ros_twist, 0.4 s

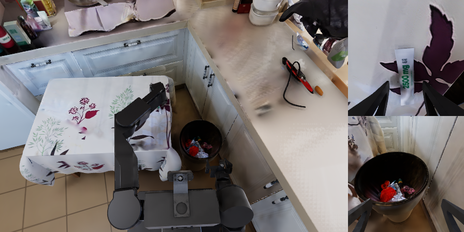R 286 -231 -77, 94 2 -34, 3 -100 1, 99. L 609 99 19, -1 1 -100, 38 -93 -1, 47. Camera -103 35 1054, 52 -2 -85, -3 -100 1

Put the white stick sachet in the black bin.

right_twist: {linear: {x: 0.000, y: 0.000, z: 0.000}, angular: {x: 0.00, y: 0.00, z: 0.00}}
right_gripper: {position: 0.099}
left_twist: {linear: {x: -0.001, y: 0.000, z: -0.008}, angular: {x: 0.02, y: -0.01, z: -0.02}}
left_gripper: {position: 0.043}
